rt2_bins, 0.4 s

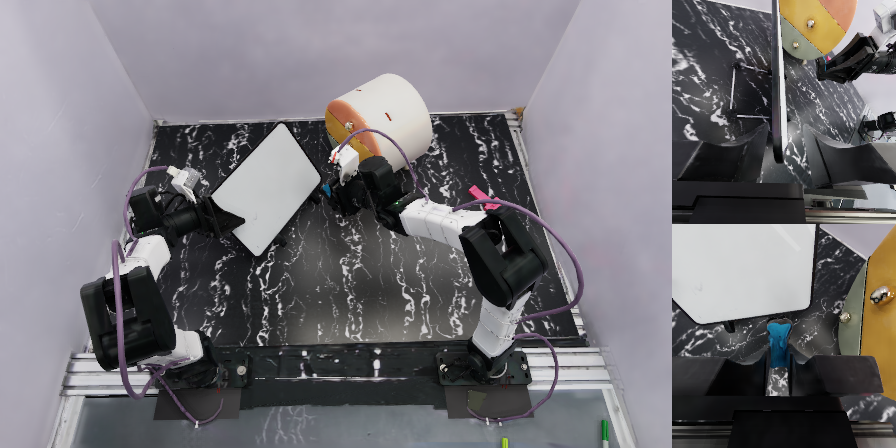R 388 18 115, 57 68 -46, 75 -66 -4, 20. L 325 258 133, 63 -73 -28, -53 -66 53, 56. Camera -187 11 955, 51 0 -86, -1 -100 -1

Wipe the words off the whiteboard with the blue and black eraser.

0 110 98 114 101 156 115 255 145 138 157 140 145 121 88
